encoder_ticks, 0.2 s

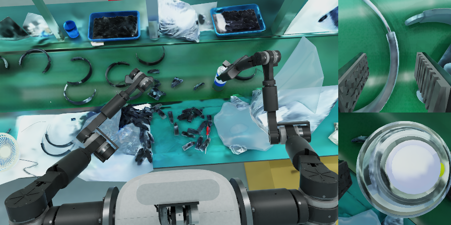R joints -54 73 84 -85 34 98 -32, 667 -314 156, 33 28 -90, 65 -76 1, 79. L joints -128 -103 136 -57 -7 78 -38, 692 127 41, 32 -4 -95, -14 -99 0, 42. Camera 7 18 1251, 38 -2 -92, -7 -100 0
1435,2875,3008,1086,2440,3158,1689,79,588,871,3597,1397,1971,2939,1612,42

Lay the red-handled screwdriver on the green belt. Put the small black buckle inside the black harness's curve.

1446,2858,3023,1040,2458,3211,1708,80,564,897,3603,1311,1934,3024,1599,41
